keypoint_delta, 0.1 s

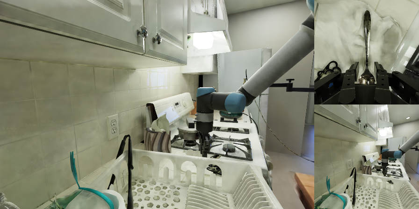R 212 337 677, 0 100 0, 7 0 100, 30. Camera 380, 0 15 99, 100 2 0

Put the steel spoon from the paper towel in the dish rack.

R501505500500500505500500496
